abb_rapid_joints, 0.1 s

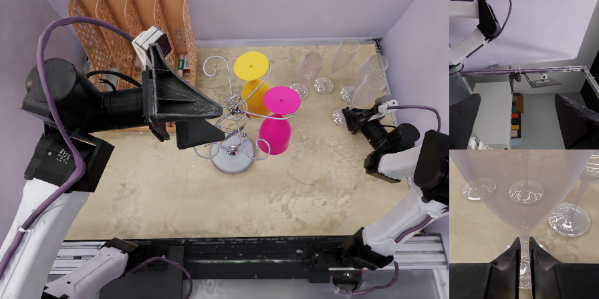R joints -24 122 39 75 -45 -6, 446 -377 49, 93 36 -12, 36 -93 -2, 9. L joints -19 72 78 -3 64 -90, 224 48 475, 11 -99 2, -5 1 100, 89. Camera 74 32 801, 31 1 -95, -2 -100 -1
T_ROB_R: MoveAbsJ [-24.5,122.4,38.5,74.8,-45.3,-5.6], vmax, fine, tool0;
T_ROB_R: g_MoveTo 8.7;
T_ROB_L: MoveAbsJ [-19.5,72.5,78.3,-2.9,63.9,-89.5], vmax, fine, tool0;
T_ROB_L: g_MoveTo 88.8;

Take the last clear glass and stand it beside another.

T_ROB_R: MoveAbsJ [-25.4,123.0,38.0,76.3,-44.7,-5.8], vmax, fine, tool0;
T_ROB_R: g_MoveTo 0.5;
T_ROB_L: MoveAbsJ [-18.7,72.5,78.0,-4.0,63.8,-89.5], vmax, fine, tool0;
